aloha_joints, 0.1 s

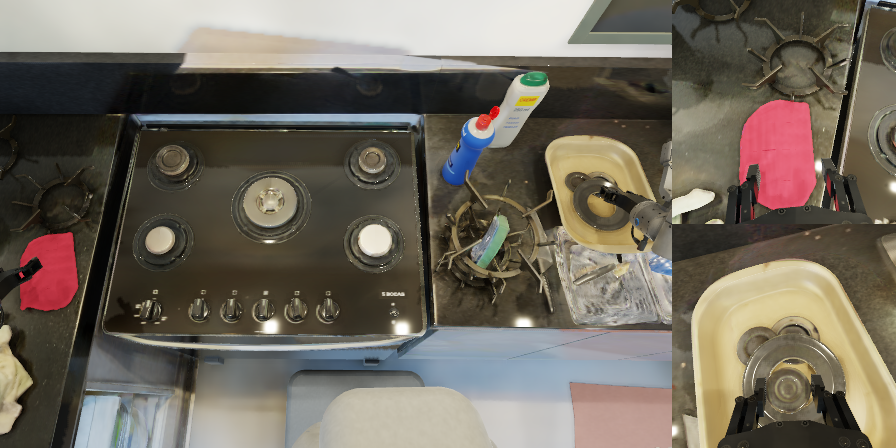R joints 36 76 -36 -85 99 45 -26, 541 -536 112, 66 -17 -73, -25 -97 0, 43. L joints -49 113 68 -87 -102 33 -6, 355 693 144, 63 23 -74, 34 -94 0, 60. Camera 119 70 982, 37 0 -93, 1 -100 0
[-0.861, 1.975, 1.179, -1.523, -1.788, 0.578, -0.097, 0.83, 0.633, 1.332, -0.630, -1.482, 1.720, 0.791, -0.458, 0.59]

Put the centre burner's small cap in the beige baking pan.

[-0.861, 1.975, 1.179, -1.523, -1.788, 0.578, -0.097, 0.83, 0.600, 1.290, -0.664, -1.414, 1.658, 0.734, -0.403, 0.00]
